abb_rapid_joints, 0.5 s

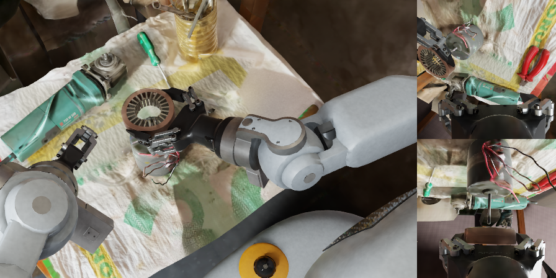R joints -25 53 -51 118 -118 10 -55, 504 42 172, 87 37 -34, -38 92 2, 91. L joints -10 -15 54 -124 37 -12 51, 485 197 201, 56 -24 -79, -18 90 -40, 101. Camera 61 227 962, 37 -27 -89, -60 -80 0
T_ROB_R: MoveAbsJ [-25.2,52.6,-50.9,118.5,-118.2,9.6,-55.2], vmax, fine, tool0;
T_ROB_R: g_MoveTo 91.5;
T_ROB_L: MoveAbsJ [-10.4,-15.1,54.4,-124.4,37.3,-11.6,50.8], vmax, fine, tool0;
T_ROB_L: g_MoveTo 101.1;

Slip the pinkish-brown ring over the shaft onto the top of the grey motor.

T_ROB_R: MoveAbsJ [-24.7,52.9,-51.3,118.1,-119.9,9.1,-54.8], vmax, fine, tool0;
T_ROB_R: g_MoveTo 49.8;
T_ROB_L: g_MoveTo 101.8;
